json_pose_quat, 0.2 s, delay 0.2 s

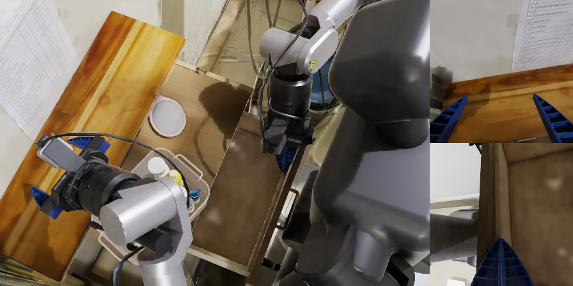R 143 -19 -64, -25 56 -79, 96 3 -29, 0. L 535 227 148, 81 -10 -57, -14 -99 -2, 102. Camera 146 366 1112, 13 -30 -95, -91 -41 0
{"right": {"position": [0.143, -0.019, -0.064], "rotation": [0.308, -0.690, -0.647, -0.107], "gripper": 0.000}, "left": {"position": [0.535, 0.227, 0.148], "rotation": [0.023, 0.885, -0.065, 0.461], "gripper": 0.102}}

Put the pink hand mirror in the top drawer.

{"right": {"position": [0.150, -0.030, -0.023], "rotation": [0.306, -0.658, -0.678, -0.118]}}
